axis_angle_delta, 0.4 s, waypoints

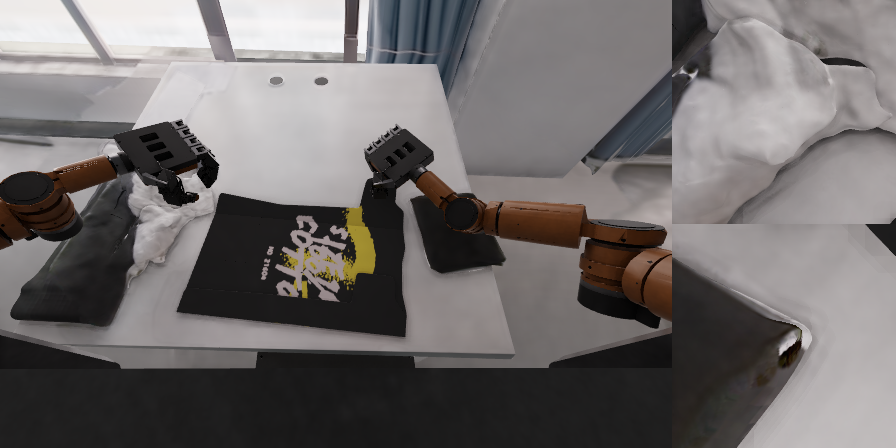R 692 -139 57, 10 -7 -99, -99 7 -10, 0, tips -98 -86 135, -90 -101 132, -44 -74 94, -37 -90 42, -18 -109 36. L 584 357 146, -8 7 -99, 98 -18 -9, 46, tips -95 75 148, -99 121 153, -77 139 149, -37 91 42, -18 109 36. Base. Head 0 58. Camera 100 -1 744, 53 0 -85, 0 -100 0

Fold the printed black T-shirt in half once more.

right position: -3.2 0.0 4.9; rotation: -0.09 -0.93 -0.37 0.4; thumb: 0.0 0.0 0.0; index: 0.0 0.0 0.0; middle: 0.0 0.0 -0.1; ring: 0.0 0.0 0.0; little: 0.0 0.0 -0.1
left position: 0.0 0.0 0.0; rotation: -0.81 0.53 0.25 0.1; gripper: 4.5; thumb: 0.0 0.0 0.0; index: 0.0 0.0 0.0; middle: 0.0 0.0 0.0; ring: 0.0 0.0 0.0; little: 0.0 0.0 0.0
base: 0.0 0.0 0.0
